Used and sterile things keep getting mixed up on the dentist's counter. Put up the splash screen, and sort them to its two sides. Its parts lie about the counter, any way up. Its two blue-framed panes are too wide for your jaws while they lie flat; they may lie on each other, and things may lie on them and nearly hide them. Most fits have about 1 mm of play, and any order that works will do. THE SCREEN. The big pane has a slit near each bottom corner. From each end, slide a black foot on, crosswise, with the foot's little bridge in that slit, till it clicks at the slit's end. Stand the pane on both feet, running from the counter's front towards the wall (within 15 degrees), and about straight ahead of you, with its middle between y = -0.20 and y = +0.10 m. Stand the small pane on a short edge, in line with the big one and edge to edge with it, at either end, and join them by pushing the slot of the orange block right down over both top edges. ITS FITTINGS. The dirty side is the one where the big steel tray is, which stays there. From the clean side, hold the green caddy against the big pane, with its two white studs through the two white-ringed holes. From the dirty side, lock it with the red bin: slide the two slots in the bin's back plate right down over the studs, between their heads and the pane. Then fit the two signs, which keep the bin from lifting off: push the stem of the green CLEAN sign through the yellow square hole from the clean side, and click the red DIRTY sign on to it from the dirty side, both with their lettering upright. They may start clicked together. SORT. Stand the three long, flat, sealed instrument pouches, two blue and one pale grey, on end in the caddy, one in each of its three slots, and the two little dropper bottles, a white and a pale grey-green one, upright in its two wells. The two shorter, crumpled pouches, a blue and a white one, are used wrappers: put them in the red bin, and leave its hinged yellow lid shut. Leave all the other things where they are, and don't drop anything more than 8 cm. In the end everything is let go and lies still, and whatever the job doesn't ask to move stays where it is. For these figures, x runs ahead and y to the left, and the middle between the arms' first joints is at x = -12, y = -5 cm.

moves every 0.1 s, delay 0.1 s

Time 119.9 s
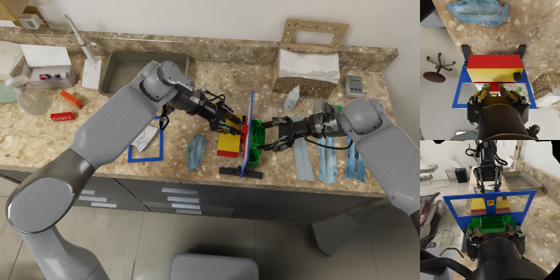C564 R533687340423564509510499599066e609618245 L525675341574566487514503599028e419622273

L500507500
L500504499
hold
hold
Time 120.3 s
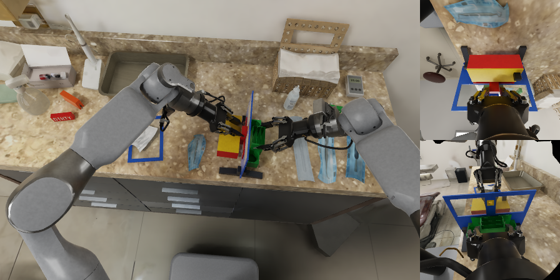C564 R533687340423564509510499599066e609618245 L525676341574566487515503599028e419623273

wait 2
R500499499500499499515 L501501499500501501515
R500499499500499499515 L501501499500501501515
R500499500500500500513 L501501500500500501513
R503503501
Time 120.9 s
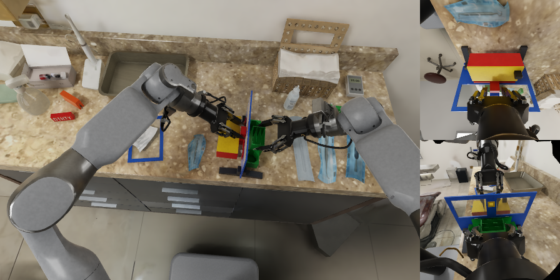C564 R532686339423564508509499600077e608618246 L525677340574566486515503599039e419623273

R503503500
R503503500
R502501500
hold
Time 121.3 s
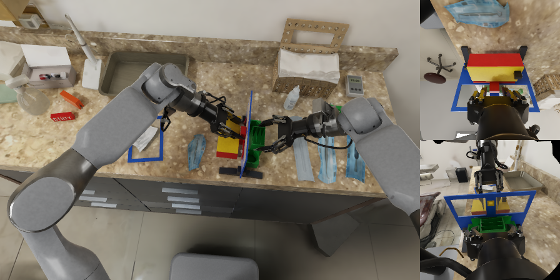C564 R533686339423564508510499600079e608618245 L525677341574566487515503599041e419622273

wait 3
R512491499 L492493501
R523482498 L484486502
R520483501 L486487504
R519488510501504501500 L487489504
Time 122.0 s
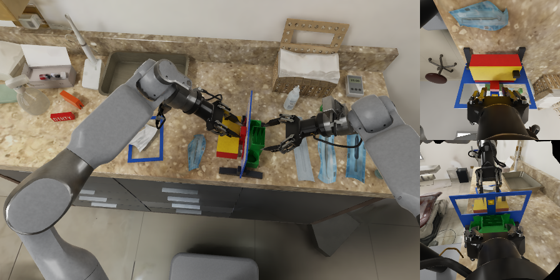C564 R539682339423564508510499600079e610618244 L522674341573567486515503599041e418622272

R524491517501507501500 L485488502
R524492518501507502500 L486487503
R522495520501508502490 L493493502
R523498524501509502490 L498499500
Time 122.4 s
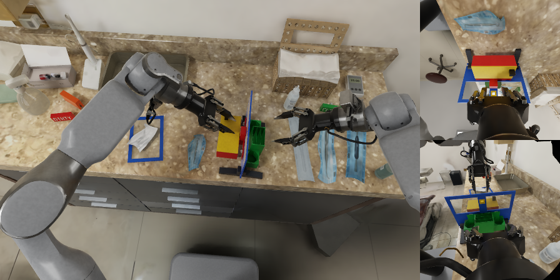C564 R547679345423562515518498598078e612619243 L517669342573567487515503599041e417621271

R526498527501510503492e509513502
R517498518501507502500e508510501
R516497518501507502485
R519496523501508503485
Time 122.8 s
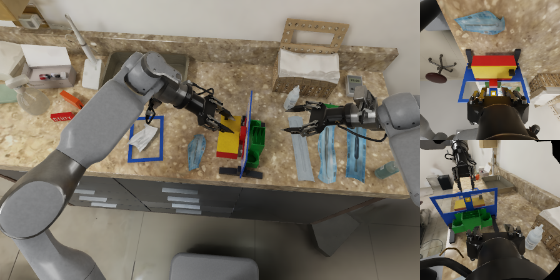C564 R556678353424560525530498596067e614623243 L517669342573567487515503599041e417621271

R525498527501510503490
R517499518501507502500
R516497517501507502486
R521497523501509502486
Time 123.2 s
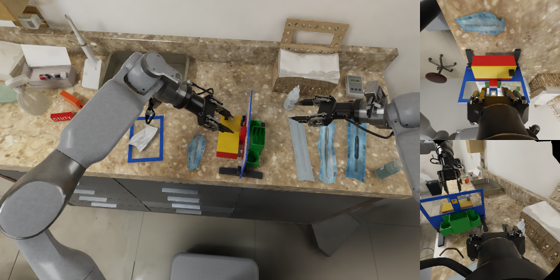C564 R564678362425557534540498592053e615626245 L516669342573567487515503599041e417621271

R525497526501510503491
R516498518501507502500
R513499514501505501500
R512498513501505502500
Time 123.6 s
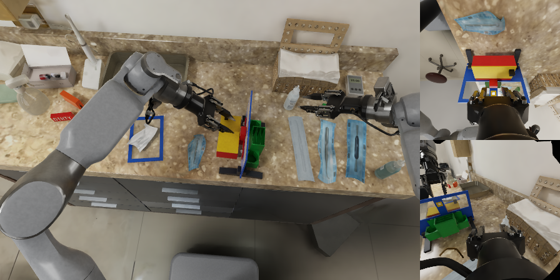C564 R573677370428554543550498586043e616628247 L516669342573567487515503599041e417621271

R512498514500505502500
R509498511500504501500
R507498509501503500500e502505502
R503498507501502501500e502505501
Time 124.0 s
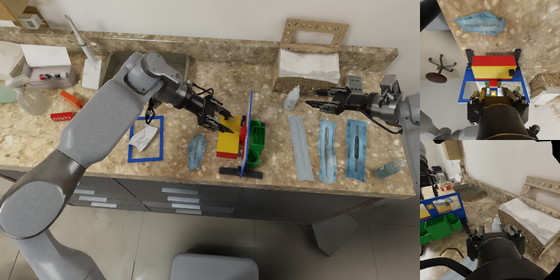C564 R578676375430553548556498583043e616630248 L516669342573567487515503599041e417621271

R504498506500502501500
R505499506500503501500
R504498506
R503499505500502501500
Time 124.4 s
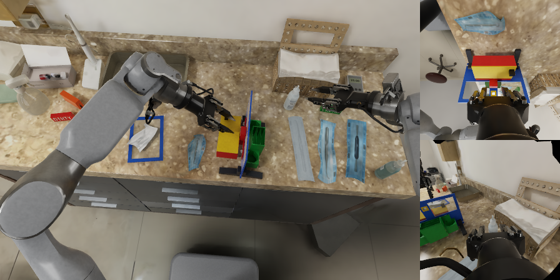C564 R580676377431552551558499581043e616631248 L516669342573567487515503599041e417621271

R502499504
R499499502
hold
hold
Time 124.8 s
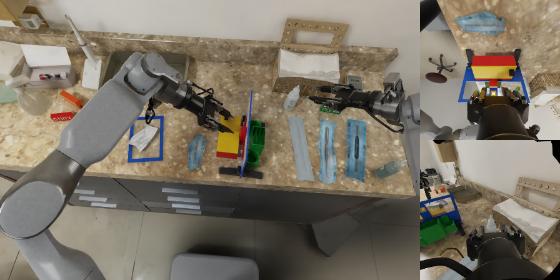C564 R581676378431551552560499580043e616631249 L516669342573567487515503599041e417621271

R498499501
R498499501
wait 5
R492505505
R486509509
R483511509500500499500
R487509507
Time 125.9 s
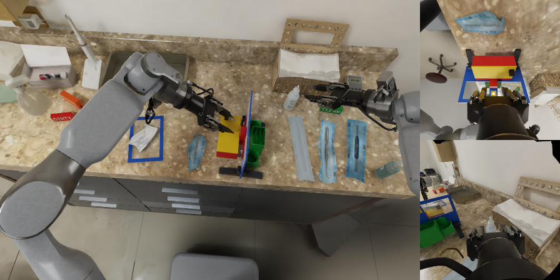C564 R577678381432551552561499580043e615632251 L516669342573567487515503599041e417621271

R489507504500500500500
R492506504
R492505503
R493505503
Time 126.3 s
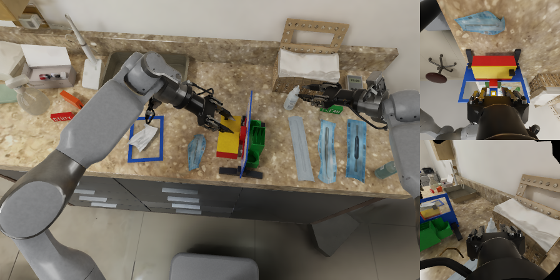C564 R574681384432551553561499579043e613632253 L516669342573567487515503599041e417621271

R494504503
R494504504
R494503504
R497502502
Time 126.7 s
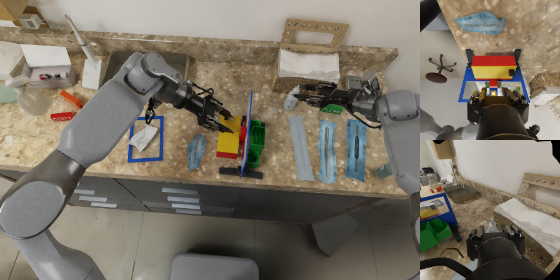C564 R571682385432552553561499579043e612633254 L516669342573567487515503599041e417621271

R500501501500500500460
R500500500500500500460
R500500500500500500470
R500500499500500500480
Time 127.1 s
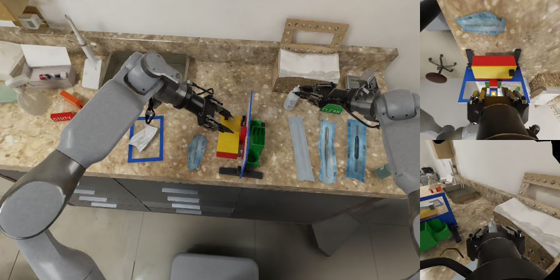C564 R571683386432552553561499579021e612633255 L516669342573567487515503599041e417621271

R499500499500500500480
R500500499500500500480
R501499500
hold
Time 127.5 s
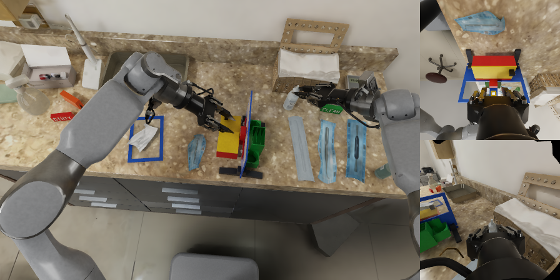C564 R571683386432552553561499579021e612632255 L516669342573567487515503599041e417621271

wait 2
R500485500
R500470500
R491464495501499500490
R483468488500497501490
R475479481498495501490
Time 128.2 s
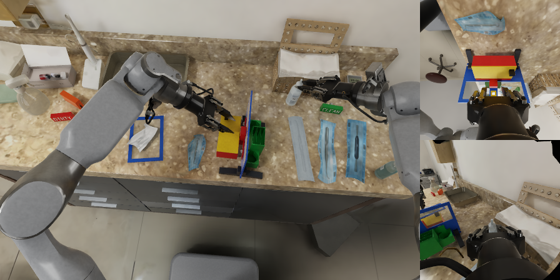C564 R569672384432551552560499580021e611629253 L516669342573567487515503599041e417621271

R472487479497495500490
R469490477497495500490
R469490476497495500490
R470490476497495501490
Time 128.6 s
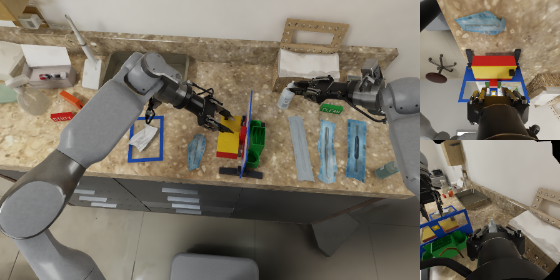C564 R559666376429553546555503583021e611624249 L516669342573567487515503599041e417621271

R471489477498495501490
R471489477498495501490
R471488476497495501490
R473489477497496500490
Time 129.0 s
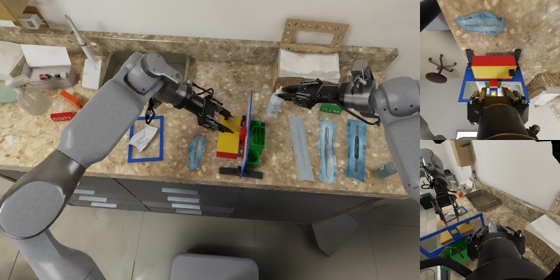C564 R548662367425554539550506586021e611620245 L516669342573567487515503599041e417621271

R482493486499497500490e501498496
R483497488499497500490e501500498
R484500488498497501490
R483499488498497501490
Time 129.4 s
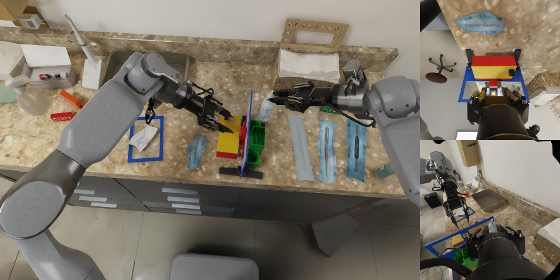C564 R540659361424554535547509588021e611618243 L516669342573567487515503599041e417621271

R485498490
R491500493
R494504496
R496507499e497497501
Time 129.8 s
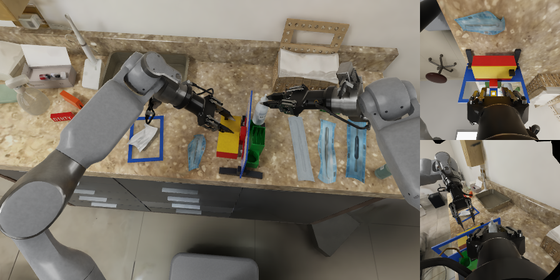C564 R536659358423554533545510589021e610617242 L516669342573567487515503599041e417621271

R496508499e496498501
R496509498
R495507498
R495507498
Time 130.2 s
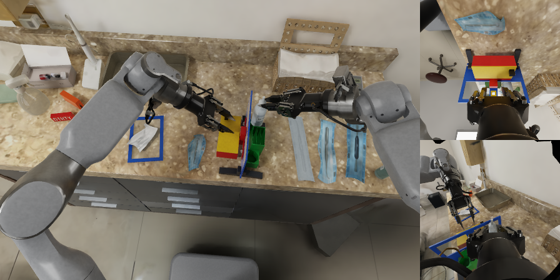C564 R535662357423554533545510589021e610617242 L516669342573567487515503599041e417621271

R496506499
R498504499
R499502499
hold
